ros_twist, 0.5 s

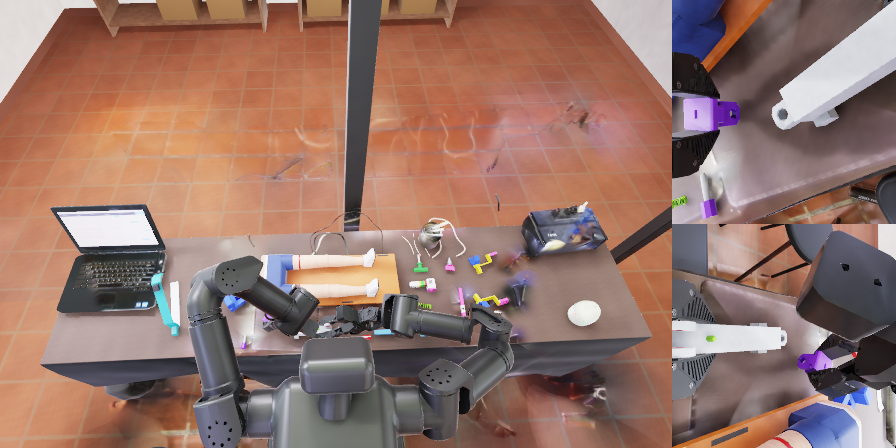R 296 41 29, 0 76 -65, 100 0 -1, 26. L 338 221 48, 25 44 -86, -86 51 1, 30. Camera -82 -1 1339, 53 -2 -84, -4 -100 0

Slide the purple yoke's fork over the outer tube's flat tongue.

right_twist: {linear: {x: 0.000, y: 0.000, z: 0.000}, angular: {x: 0.00, y: 0.00, z: 0.00}}
right_gripper: {position: 0.015}
left_twist: {linear: {x: 0.002, y: 0.000, z: 0.174}, angular: {x: 0.00, y: -0.01, z: 0.00}}
left_gripper: {position: 0.018}
